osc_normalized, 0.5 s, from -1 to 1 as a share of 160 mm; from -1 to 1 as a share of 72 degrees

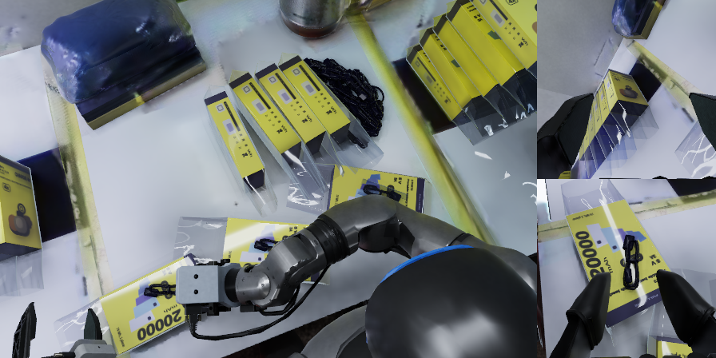R 166 232 98, 25 77 -59, 95 -30 2, 39. L 187 394 171, 96 -8 -28, -28 -50 -82, 82. Camera 90 117 762, 29 -11 -95, -35 -94 0

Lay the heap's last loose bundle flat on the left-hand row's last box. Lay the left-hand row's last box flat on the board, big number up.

[-0.048, -0.115, 0.071, 0.000, 0.000, 0.000, 0.01, 0.000, 0.000, 0.000, 0.000, 0.000, 0.000, -1.00]
